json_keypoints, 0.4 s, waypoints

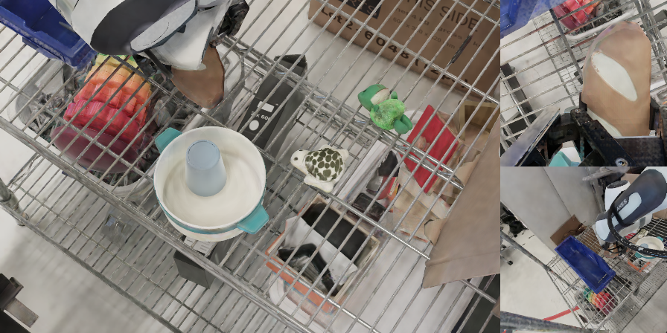R 686 140 64, 4 16 -99, 93 -36 -2, 55. Camera 323 -244 912, 32 26 -91, 62 -78 0
{"arm": {"points": [681.3, 120.9, 182.5, 651.1, 153.4, 64.8, 721.6, 126.6, 63.5]}}

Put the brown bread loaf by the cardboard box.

{"arm": {"points": [667.0, 69.1, 253.6, 654.0, 92.4, 135.3, 688.1, 82.5, 134.9]}}
